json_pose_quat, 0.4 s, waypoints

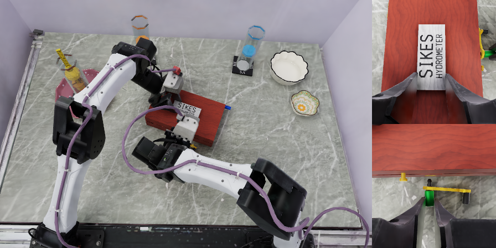R 296 0 37, 75 -23 -62, -34 -94 -6, 11. L 414 12 82, -28 -82 -51, -95 33 0, 38. Camera 11 12 851, 40 -4 -92, 1 -100 5
{"right": {"position": [0.296, 0.000, 0.037], "rotation": [0.049, 0.884, -0.166, 0.434], "gripper": 0.011}, "left": {"position": [0.414, 0.012, 0.082], "rotation": [0.404, 0.503, -0.707, 0.290], "gripper": 0.038}}

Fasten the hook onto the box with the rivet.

{"right": {"position": [0.295, -0.001, 0.032], "rotation": [0.047, 0.893, -0.162, 0.417], "gripper": 0.000}, "left": {"position": [0.414, 0.012, 0.083], "rotation": [0.403, 0.504, -0.707, 0.289], "gripper": 0.022}}
